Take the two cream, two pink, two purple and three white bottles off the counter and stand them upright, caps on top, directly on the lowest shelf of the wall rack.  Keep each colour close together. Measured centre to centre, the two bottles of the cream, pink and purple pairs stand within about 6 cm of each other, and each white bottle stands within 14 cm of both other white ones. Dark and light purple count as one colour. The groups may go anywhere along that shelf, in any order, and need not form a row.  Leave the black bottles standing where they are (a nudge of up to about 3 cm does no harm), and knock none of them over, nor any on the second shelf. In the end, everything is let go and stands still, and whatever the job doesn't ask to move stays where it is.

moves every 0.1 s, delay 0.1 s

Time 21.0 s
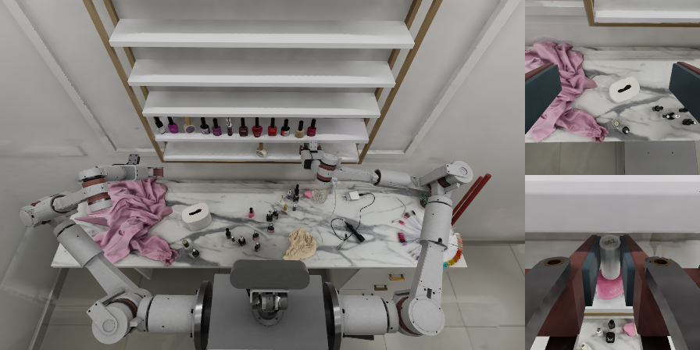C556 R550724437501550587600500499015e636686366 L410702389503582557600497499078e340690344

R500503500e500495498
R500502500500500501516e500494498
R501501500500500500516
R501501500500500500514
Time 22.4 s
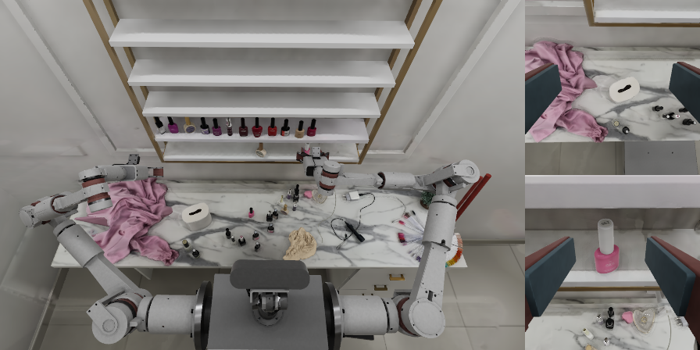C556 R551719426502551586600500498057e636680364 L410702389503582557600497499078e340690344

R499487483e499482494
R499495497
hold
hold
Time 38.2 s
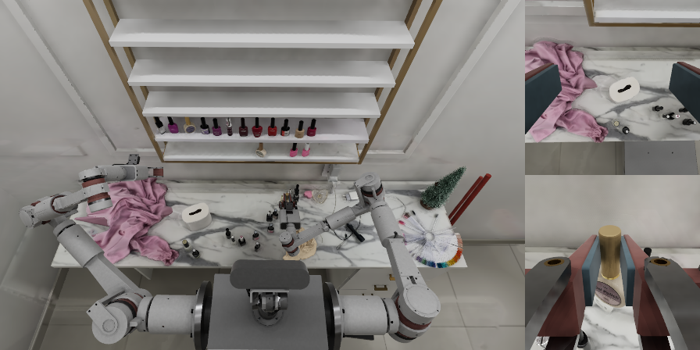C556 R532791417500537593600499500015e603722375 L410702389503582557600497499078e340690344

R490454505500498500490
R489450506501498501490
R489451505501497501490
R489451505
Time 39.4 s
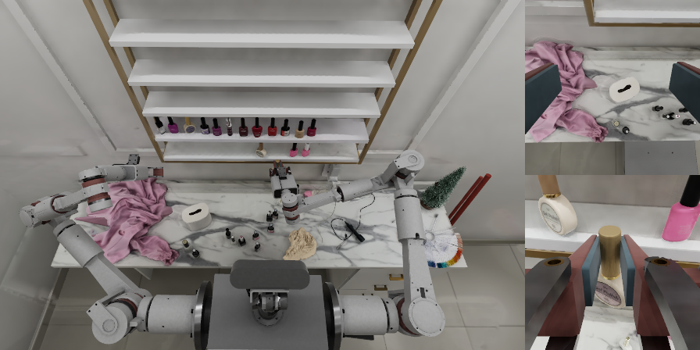C556 R519733422490537592599499511015e608682372 L410702389503582557600497499078e340690344

R495471504500499500490e503477492
R497484502
R499494501
hold
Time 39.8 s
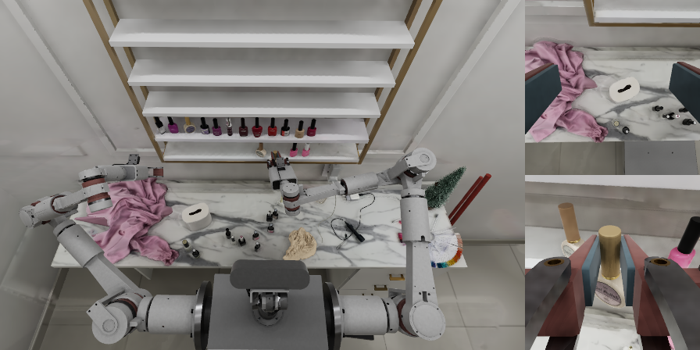C556 R517722424488537592599499513015e609674369 L410702389503582557600497499078e340690344

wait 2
R500500506
R499500512
R500500514
R500500514
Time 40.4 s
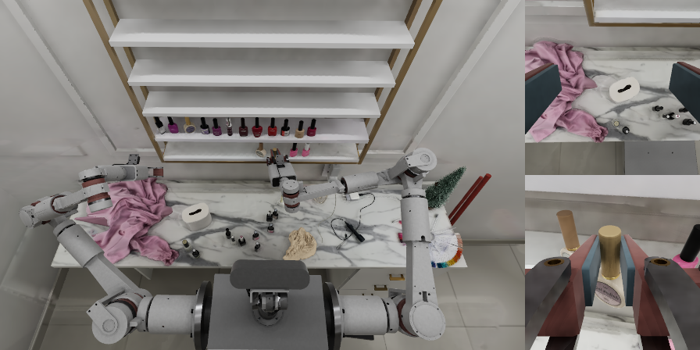C556 R516722427488537592599500513015e609675369 L410702389503582557600497499078e340690344

R500500514
R500500510
R500501510
R499502512
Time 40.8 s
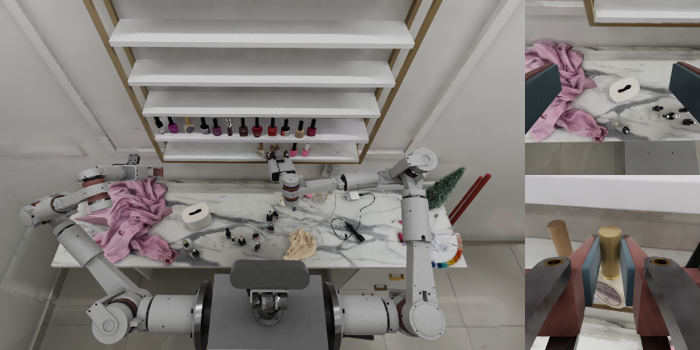C556 R516721432488537592599500513015e610676369 L410702389503582557600497499078e340690344

R500503514
R500503514
R499503514
R500502508
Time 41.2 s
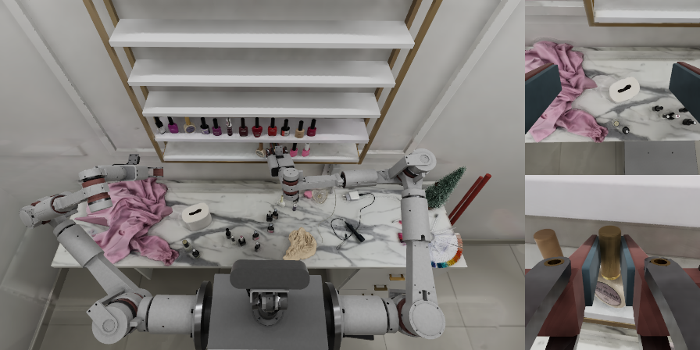C556 R516722438488537592599500513015e611677370 L410702389503582557600497499078e340690344

R500504503
R500506502
R500505501
R500503500
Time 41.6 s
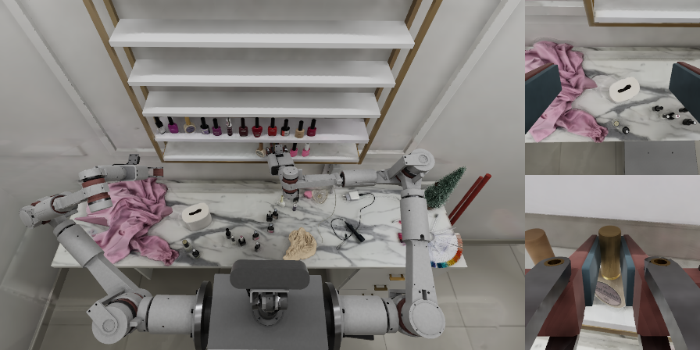C556 R516724439489537592599500513015e611679370 L410702389503582557600497499078e340690344

R500501499500500501516
R500501500500500501516
R500501500500500500514
hold
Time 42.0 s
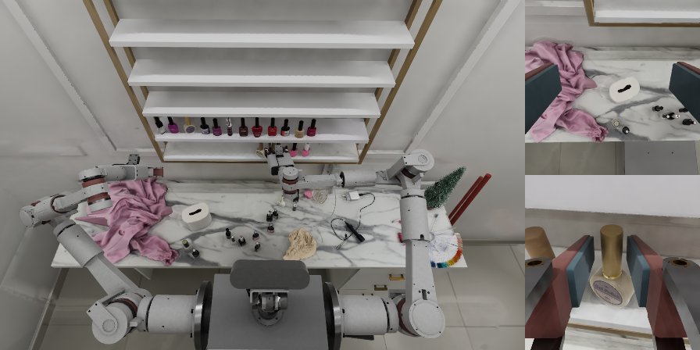C556 R516725440488537592599500512028e611679370 L410702389503582557600497499078e340690344

hold
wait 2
R501493490
R503487480
R503483474500499500531
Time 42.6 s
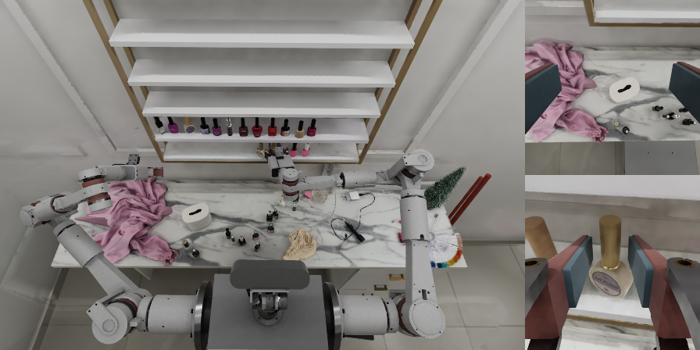C556 R516725436489537592599500512029e611678370 L410702389503582557600497499078e340690344

R504481471500500500531
R504479470501500500522
R503479470501499500505
R501488484
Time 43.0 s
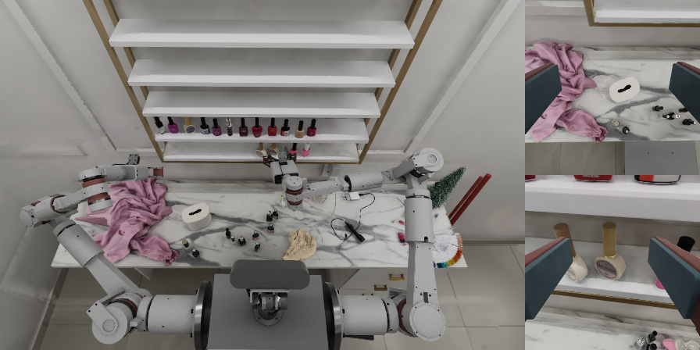C556 R518717424488537592599500512059e611672368 L410702389503582557600497499078e340690344

R500496496e499493497
Re499495498
hold
hold
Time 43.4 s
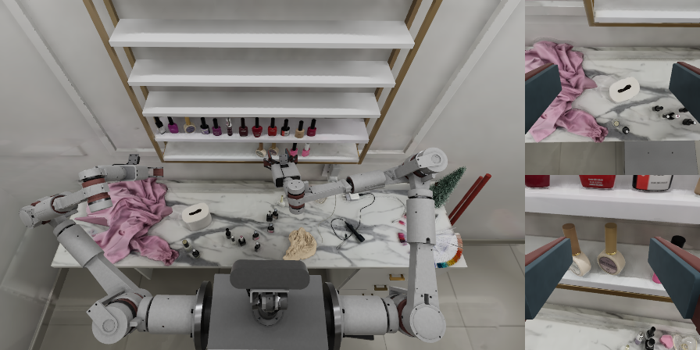C556 R518715421488537592599500513059e612669366 L410702389503582557600497499078e340690344

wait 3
R525504504499505497500e510495496
R589514511495517490500e536483485
R658520507491529484500e565472470
R608509502495520490500e545481478
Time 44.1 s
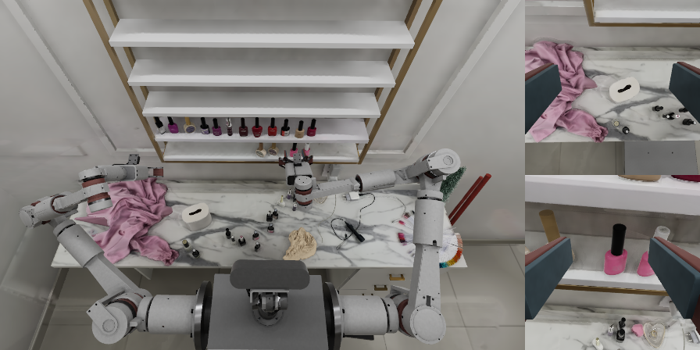C556 R544719423508543590599490496059e620665362 L410702389503582557600497499078e340690344

R613507486494522491500e546483472
R644513467489529489500e557482461
R613507469492523492500e547487466
R544502486497509497500e519495485
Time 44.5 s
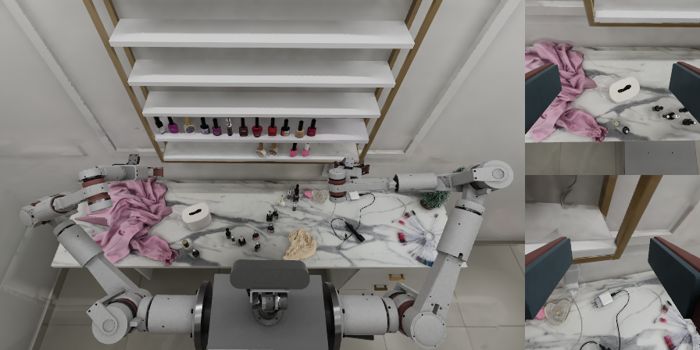C556 R598724414545549574589472464059e641657350 L410702389503582557600497499078e340690344

R508499498
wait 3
L500501500e500501500
L501503501499502500500e500503501
L503506501498504500500e500506501
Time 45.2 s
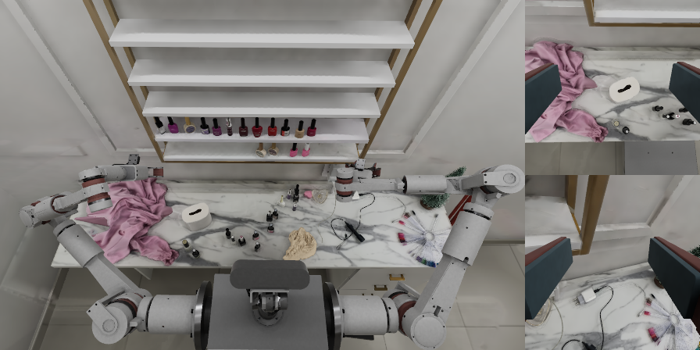C556 R604724412550549572587471460059e645656346 L410702389504582557600497498078e340691344

L504510501497506501500e500509502
L505514502496508501500e500512503
L506517502495509500500e499516503
L507520502494511500500e499519503
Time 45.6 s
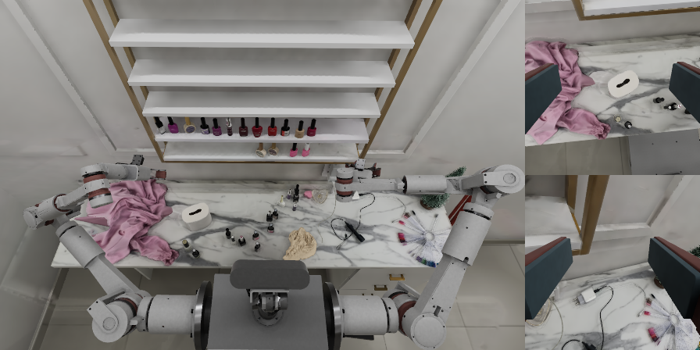C556 R604724412550549572587471460059e645656346 L412706390508585552599498488078e340695345

L508522502494513500500e499521503
L509524502494514499500e499524502
L509526502493515499500e499526501
L509528501493516498500e499528500
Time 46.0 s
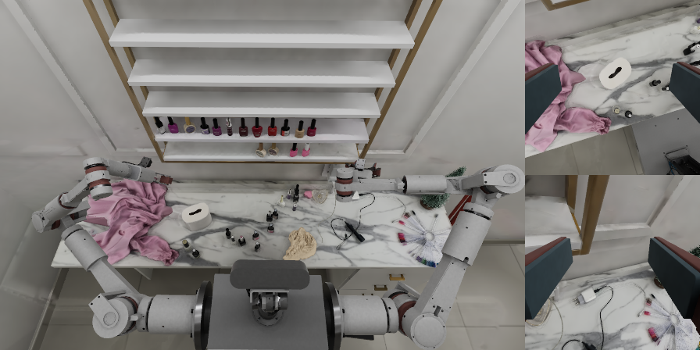C556 R604724412550549572587471460059e645656346 L415716390518589542595496468078e340704346

L509530500494516497500e499531498
L509531499494517497500e499532497
L509532499495518496500e499533495
L509533499495518495500e499535493
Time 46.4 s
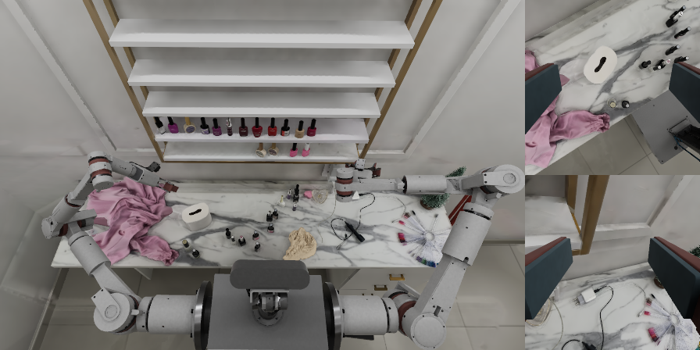C556 R604724412550549572587471460059e645656346 L419728390530591528583489445078e339717345

L508534497496518494500e499535490
L508534497497518492500e498535487
L507534496497517492500e498535485
L505535495498516492500e499534484
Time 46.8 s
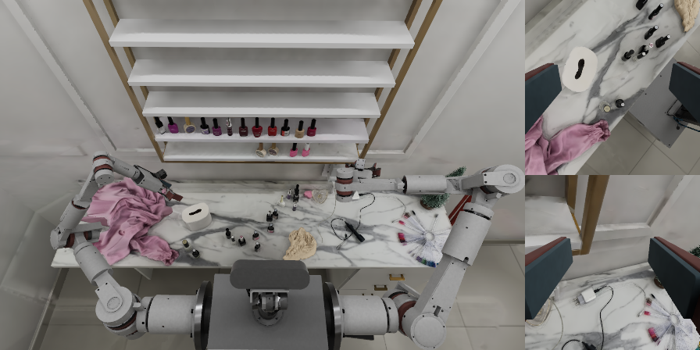C556 R604724412550549572587471460059e645656346 L423742389545588513563479425078e339731341

L504535495499516491500e499534481
L503535494500515490500e499533479
L502535494501513489500e498532476
L500535493501512489500e498530474
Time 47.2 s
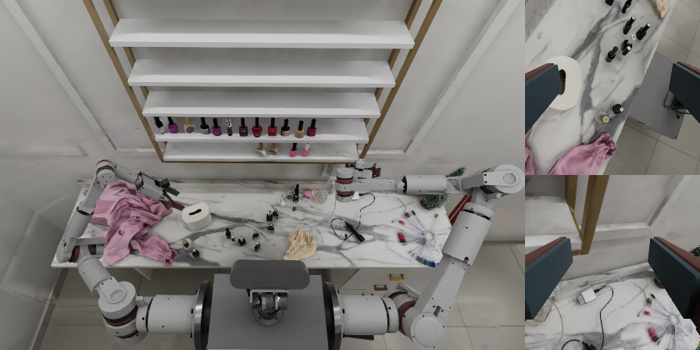C556 R604724412550549572587471460059e645656346 L425756387559581501539473412078e338745333

L498535492502511490500e499527474
L498535492503510490500e499526472
L496535492504509490500e499524471
L494534491504507490500e499522469
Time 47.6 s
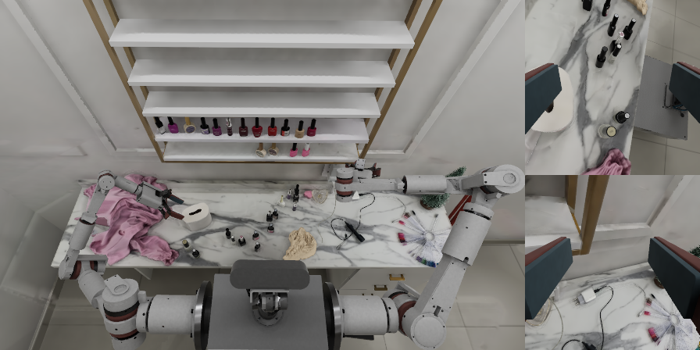C556 R604724412550549572587471460059e645656346 L424770385570571493518473405078e337756322

L493534490504506491500e499519469
L493533489505505492500e499516469
L492532489506504492500e499514469
L490532489505503493500e499512469
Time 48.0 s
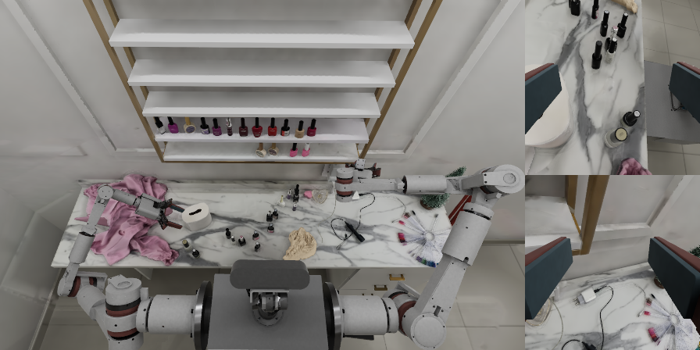C556 R604724412550549572587471460059e645656346 L422784381578562492506480402078e337764309

L489531488505502494500e499510471
L489528488505502495500e499508472
L489527488505501496500e499506474
L490525489505501496500e499505475
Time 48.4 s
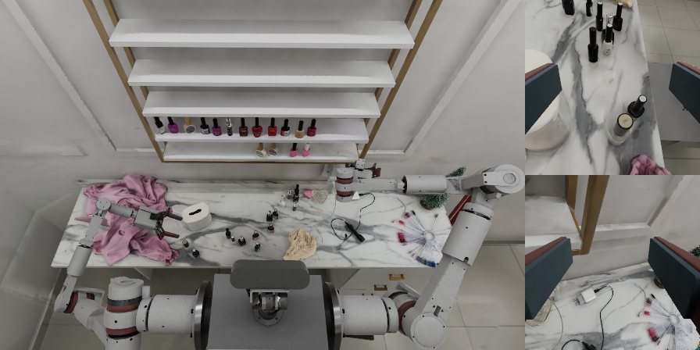C556 R604724412550549572587471460059e645656346 L417796377583555494500489401078e336768298

L490523488504500497500e499503478
L491520489504500498500e499502480
L491518490503500498500e500502483
L492515492503500499500e500501486
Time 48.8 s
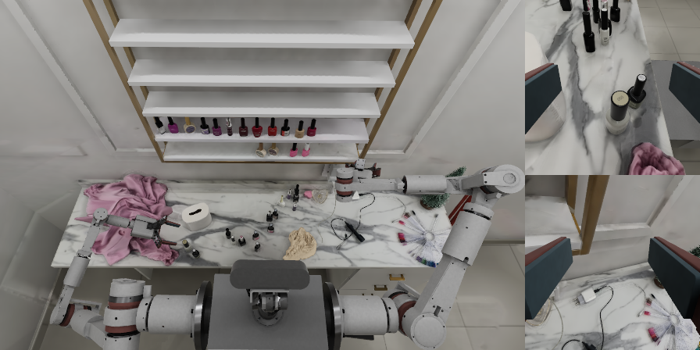C556 R604724412550549572587471460059e645656346 L413805372586552497499496400078e336769289

L494512493e500500489
L496508495501500499500e500500493
L498504497e500500495
L499502499e500500498
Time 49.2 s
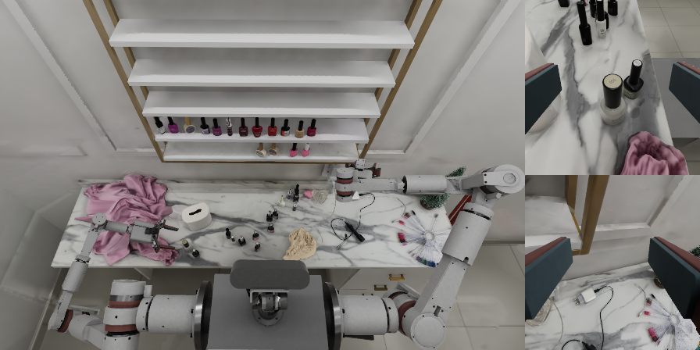C556 R604724412550549572587471460059e645656346 L411809370586550498499499400078e336769285

hold
hold
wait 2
L502506500501500500463
L503511501501500500463
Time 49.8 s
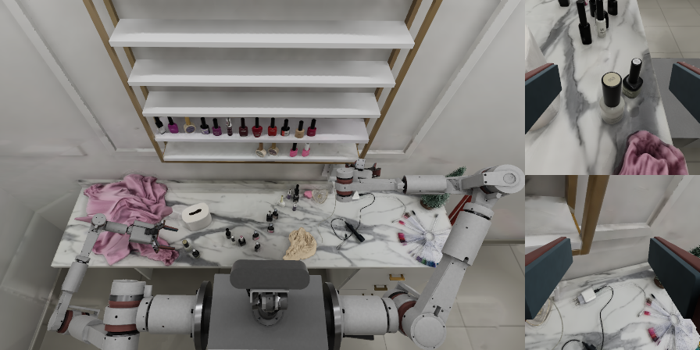C556 R604724412550549572587471460059e645656346 L411809370586550499499499400074e336770284

L504514501500500500471
L505514501500500500490
L504513501
L505513500
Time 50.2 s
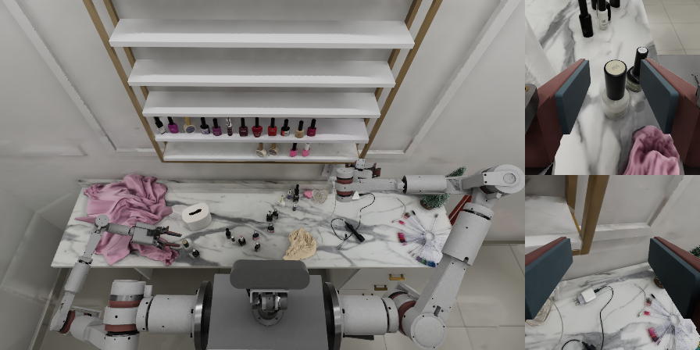C556 R604724412550549572587471460059e645656346 L411815371586551500500500400040e337771284

L506513500
L506513500
L505513500
L506513500
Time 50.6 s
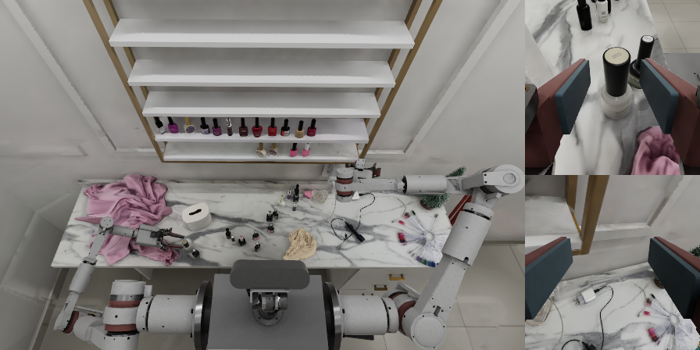C556 R604724412550549572587471460059e645656346 L414820371586551500500500400040e339773285

L504509500
L503506499
L502505500
L501503500500500500461
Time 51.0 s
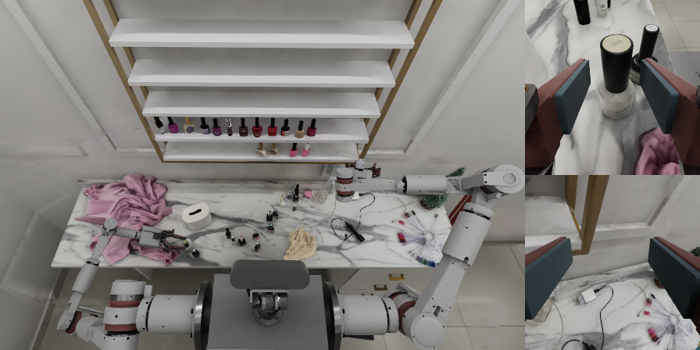C556 R604724412550549572587471460059e645656346 L415824371586551500500500400040e340775285

L500501500500500500461
L500500500500500500473
L500500500500500500480
L500500500500500500480
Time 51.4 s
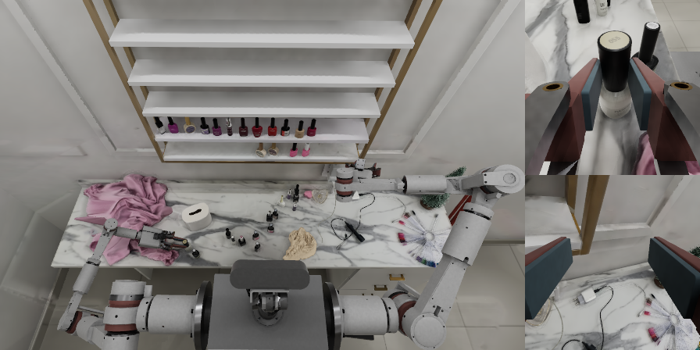C556 R604724412550549572587471460059e645656346 L415824371586551500499500400021e340775285

L500500500500500500480
L500493500
L500486500
L500472500
L500461500
L499455500
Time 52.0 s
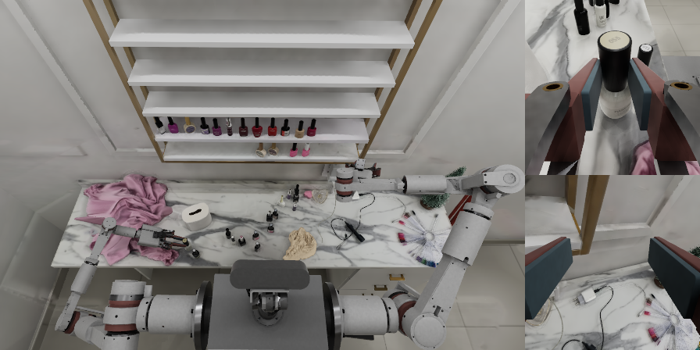C556 R604724412550549572587471460059e645656346 L416817370586550499500499400021e339773284

L499452500
L499458501
L499466501
L500482501
